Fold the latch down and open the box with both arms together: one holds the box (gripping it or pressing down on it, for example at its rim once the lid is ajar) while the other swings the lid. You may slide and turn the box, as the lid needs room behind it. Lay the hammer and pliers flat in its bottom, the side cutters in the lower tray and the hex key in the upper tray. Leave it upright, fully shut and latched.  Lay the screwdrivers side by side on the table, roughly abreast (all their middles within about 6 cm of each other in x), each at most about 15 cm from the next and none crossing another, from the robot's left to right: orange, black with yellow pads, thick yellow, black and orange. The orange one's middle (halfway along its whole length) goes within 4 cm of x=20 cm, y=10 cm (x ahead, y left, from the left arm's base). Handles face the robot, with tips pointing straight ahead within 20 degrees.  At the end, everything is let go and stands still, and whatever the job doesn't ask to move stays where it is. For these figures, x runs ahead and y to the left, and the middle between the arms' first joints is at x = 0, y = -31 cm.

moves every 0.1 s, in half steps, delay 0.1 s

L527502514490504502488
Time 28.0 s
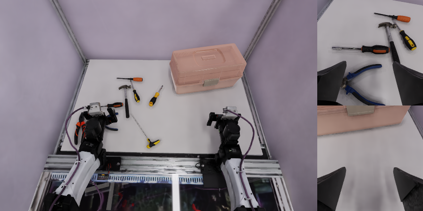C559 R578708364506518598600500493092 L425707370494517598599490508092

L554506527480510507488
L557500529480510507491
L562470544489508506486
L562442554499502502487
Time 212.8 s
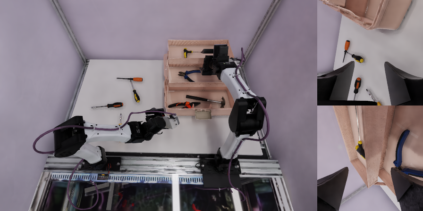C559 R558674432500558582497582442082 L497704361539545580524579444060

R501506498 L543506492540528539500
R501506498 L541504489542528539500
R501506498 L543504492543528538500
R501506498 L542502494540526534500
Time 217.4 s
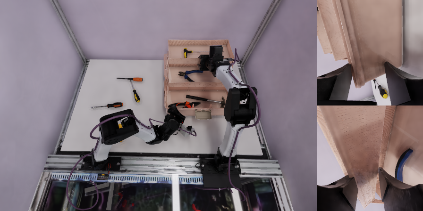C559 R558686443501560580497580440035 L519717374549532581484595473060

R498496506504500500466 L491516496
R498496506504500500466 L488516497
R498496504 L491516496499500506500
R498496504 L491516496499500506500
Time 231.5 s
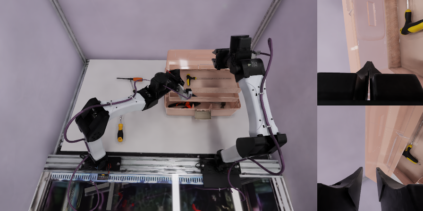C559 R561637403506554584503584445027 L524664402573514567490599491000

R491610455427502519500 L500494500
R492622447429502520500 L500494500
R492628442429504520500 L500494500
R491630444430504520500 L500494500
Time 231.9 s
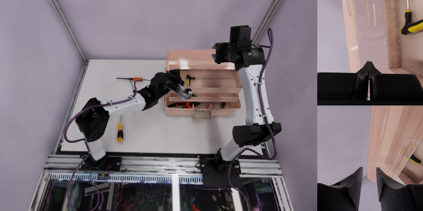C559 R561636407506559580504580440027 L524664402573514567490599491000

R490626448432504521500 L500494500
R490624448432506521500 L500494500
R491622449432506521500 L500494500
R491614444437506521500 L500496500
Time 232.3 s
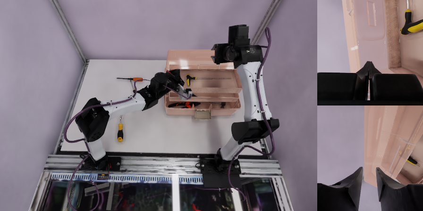C559 R561639409506564577504577436027 L524664402573514567490599491000

R491610440439506520500 L500494500
R491606433439506520500 L500496500
R491604433441506521500
R491604433441506521500
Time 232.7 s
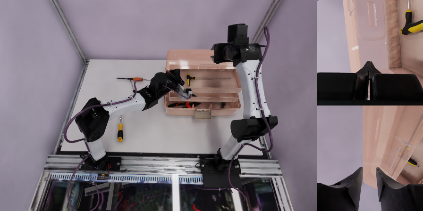C559 R561640410506565576504576435027 L524664402573513567490599491000

R491602435441506521500
R491600435444506520500
R492590436447508517500
R494572437455508514500
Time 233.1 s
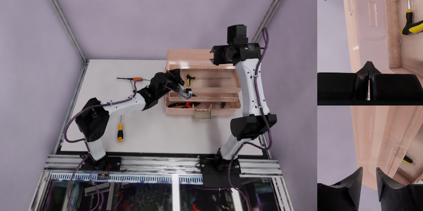C559 R561645409502571571502571429027 L524664402573513567490599491000

R498558438462508508500
R501550446466506503500
R505542452471504501500
R504532460477502497500
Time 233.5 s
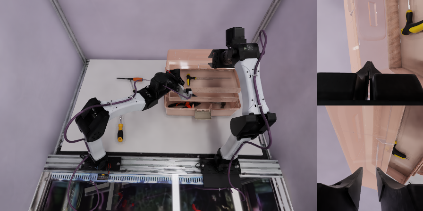C559 R560650406500578563495563422027 L524664402573513567490599491000

R504524469484500497500
R504518476486500496500
R503512484491498496500
R502506490
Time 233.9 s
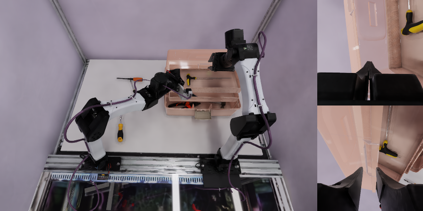C559 R560653402500582558495558418027 L524664402573513567490599491000

hold
R501496503
R502496505
R502494505
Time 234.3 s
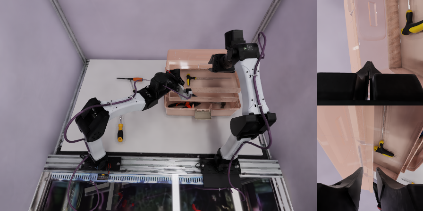C559 R560654401501583556495556417027 L524664402573513567490599491000

R502494505
R502494505
R501494503
R501492503
R501492503
R501492503
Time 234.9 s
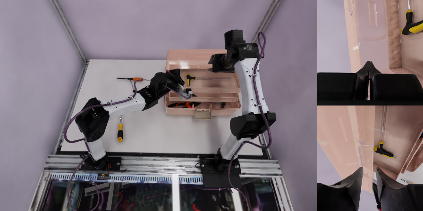C559 R560654401501583556496556417027 L524664402573513567490599491000

R501496503
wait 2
R501502509
R500502515
R501504522
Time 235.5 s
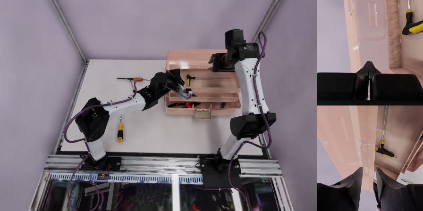C559 R560653402501583556496556417027 L524664402573513567490599491000

R500504526
R501504522
R502502520
R503502519
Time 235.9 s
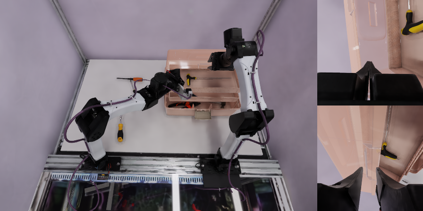C559 R560654405501583556497556417027 L524664402573513567490599491000

R503500519
R503502514
R502500510
R502500505
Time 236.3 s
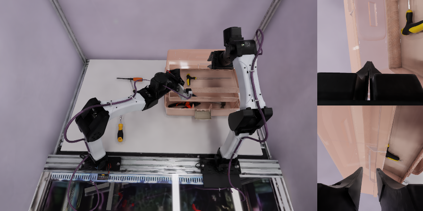C559 R560654407501583556497556417027 L524664402573513567490599491000

R502500505
R502500505502502501474
R502502505502502501474
R502502505502502501484
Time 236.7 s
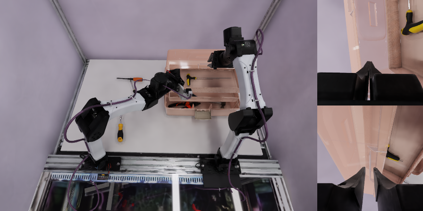C559 R560654407501583556497556417011 L524664403573512567491599492000

R501502507 L498504499
R501502507 L498504499
R499500506 L498504499
R500502504 L498504499
R500502504 L500504500
R502502505 L498504499
R500502504 L498504499
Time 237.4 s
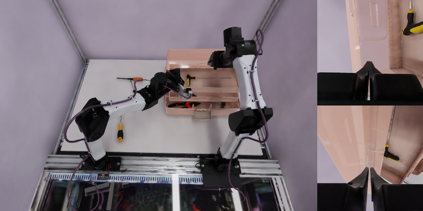C559 R560654407501582557496557418005 L524663403573512567491599492000

R500500504 L500504500
R500502504 L500504500
R500502504 L498504499
R500502504 L500504500
R500502504
R500502504
R500500504
R500500504
R500500504
R500500504
R500500504
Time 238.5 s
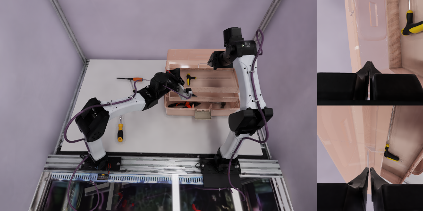C559 R560654407501582557496557418005 L524664402573512567491599492000

R500500504 L479504478
R500500504 L457506458
R500500504 L455508457
R500500504 L444504448500500500514
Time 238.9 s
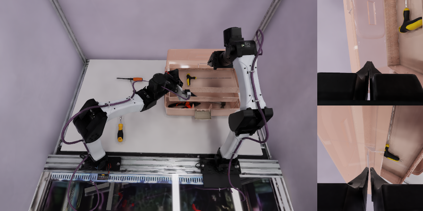C559 R560654407501582557496557418005 L519664399572514568490599491000

R500500504 L442502447501500498513
L435518442499500502512
L431516438500500500520
L433510437500500500520
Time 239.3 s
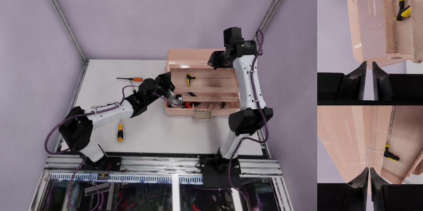C559 R560654407501582557496557418005 L511662393572513568491599491015

L432516434499502502515
L432518434497502503515
L433528432496502505514
L456536451495502507510
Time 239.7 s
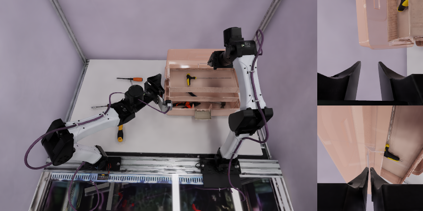C559 R560654407501582557496557418005 L499658383572508569494600494040

R499512476497500501496 L480544470492502508500
R498524447493500501496 L500550489491502511500
R499524445493500501496 L508558497490502513500
R499538426491500501496 L508554497491502511500
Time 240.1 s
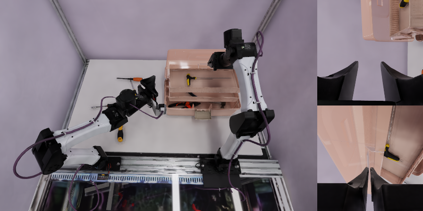C559 R560655405501581559496559419005 L494657379573507568495600495045

R499550410489500500496 L510550498492502509500
R499552410487500499496 L510548498492502509500
R499562406492500499497 L510544498494502508500
R498564412501500498497 L505532498495500507500
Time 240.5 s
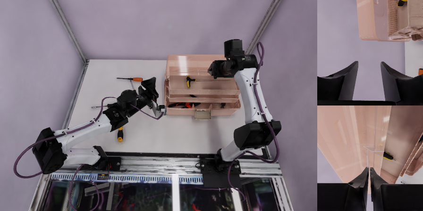C559 R560659398501579561496561421004 L494660378573510568493599493045

R499566415 L503516499
R500576413501502498497
R501584411503502497497 L497494503
R500582418502502496497 L497494503
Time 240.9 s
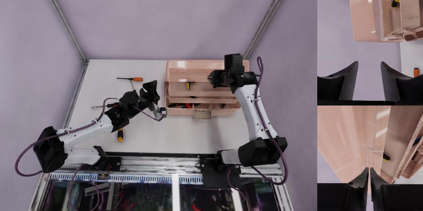C559 R560664391500571570495570429004 L495664378573514567490599491045

R501592420503502497497 L497494501
R501596426508500497496 L499494502
R502590434505500498496 L499494502
R502600438505500498496 L499494502
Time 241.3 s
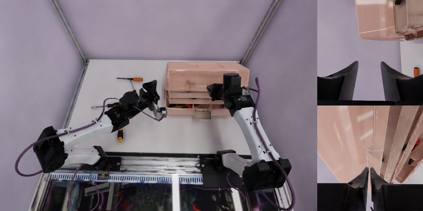C559 R560675381501559581495581441005 L495664378572514568490599491045

R501596442508500497496 L500494500
R500590448506500496496 L500494500
R502594453506502496496 L500494500
R503594458506502496496 L500494500
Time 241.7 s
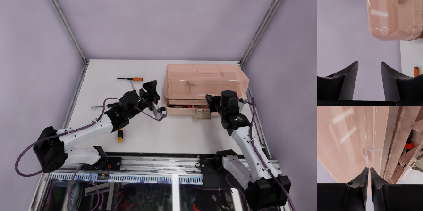C559 R560683376501549587496587451005 L495664378572514568490599491045

R501592461505502498496 L500494500
R503586467501502498496 L500496500
R503574473497500497495 L500494500
R502568475496500498495 L500496500
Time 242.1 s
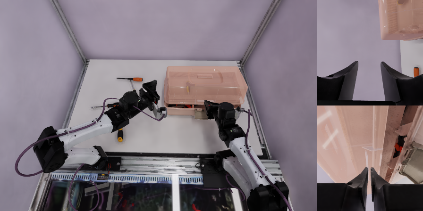C559 R560691374501541591496591459006 L495664378572514568490599491045

R502558475493500497495 L500496500
R503548477489500495495 L500496500
R502540479486500496495 L500496500
R502538479484500496495 L500496500
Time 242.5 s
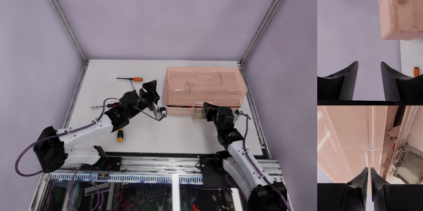C559 R560694373501537593495593463006 L495664378572514568490599491045

R503536477484500496514 L500496500
R502532475484500496514
R501530461480500496508
R498520454480498496500
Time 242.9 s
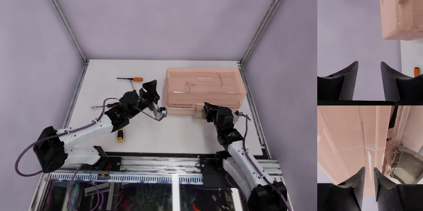C559 R561697372503541591495591460018 L495664378572513568490599491045

R495512450482496497500
R495504461486494498500
R494504463484494497495
R493506465482494497495
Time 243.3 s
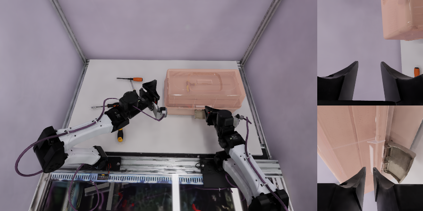C559 R561698368504544590494590456014 L495663378572513568490599491045

R491502464484492497500
R490498463486492496500
R492500462486492496500
R491500464486492496500
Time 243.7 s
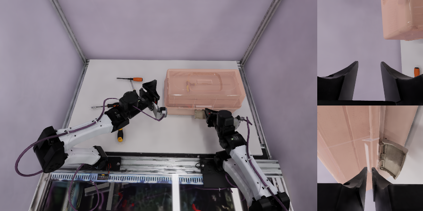C559 R561698366504548588494588452010 L495663378572513568490599491045

R494500469488494497500
R493500475490494498500
R493500480493492497500
R493496482494492498500
